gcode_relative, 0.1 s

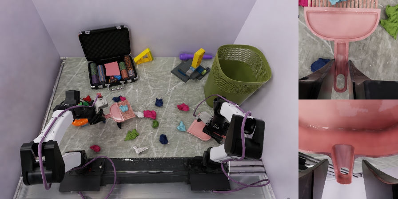R 142 -398 34, -15 -14 -98, 78 -63 -3, 56. L 235 217 101, 32 -71 -63, -91 -42 1, 21. Camera -180 9 947, 52 -3 -85, -2 -100 3

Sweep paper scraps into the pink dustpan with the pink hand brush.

T1 G91 G1 X-0.3 Y0.0 Z0.3
T2 G91 G1 X0.4 Y0.0 Z0.1 A0.0 B0.0 C0.0 S0.0
